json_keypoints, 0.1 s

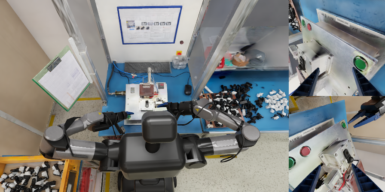R 297 -95 225, 26 75 -61, 18 58 80, 62. L 291 128 161, 34 -70 -63, 2 68 -74, 62. Camera -161 46 1213, 50 -3 -87, -5 -100 0
{"right": {"points": [266.5, -185.7, 297.3, 290.1, -119.2, 192.0, 304.8, -71.6, 257.3]}, "left": {"points": [250.2, 211.2, 237.3, 291.4, 155.4, 131.1, 289.9, 99.8, 191.5]}}

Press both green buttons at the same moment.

{"right": {"points": [256.0, -193.3, 275.9, 281.9, -133.2, 167.2, 282.8, -78.3, 229.3]}, "left": {"points": [250.2, 211.2, 237.3, 291.3, 155.6, 130.8, 289.9, 99.4, 192.0]}}
